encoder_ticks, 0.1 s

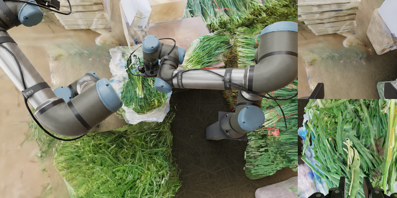R joints -10 -106 -104 -61 88 -110, 233 48 120, 0 -1 -100, -17 99 -1, 30. L joints -45 -53 -110 -86 73 40, 366 536 430, 47 2 -88, 2 -100 -1, 87. Camera -248 19 1099, 32 2 -95, 10 -99 1
1936,841,868,1356,3055,796,30,1533,1444,798,1069,2879,2503,87

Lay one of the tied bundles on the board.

1928,892,901,1277,3054,788,70,1533,1444,798,1069,2879,2503,87
